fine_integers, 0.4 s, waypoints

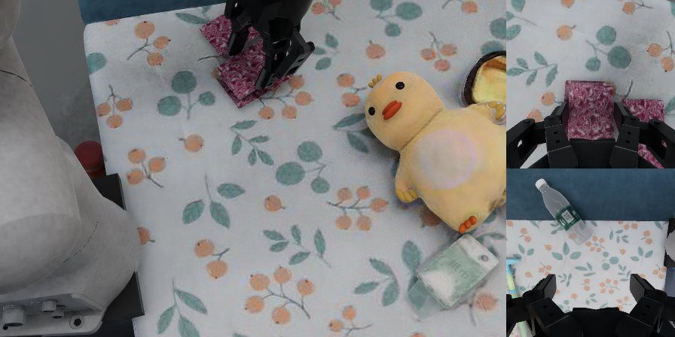R 328 -260 316, 1 0 -100, -100 2 -1, 85. L 251 443 29, -35 -14 -92, -38 93 0, 52. Camera 153 -8 769, 8 38 -92, 97 -23 -1
32750,-25960,31642,-21953,22335,-96,8492,25140,44299,2935,5302,-27047,1059,5225

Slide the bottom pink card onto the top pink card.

32750,-25960,31642,-21953,22335,-96,8494,24828,48423,2997,5053,-26992,980,4015
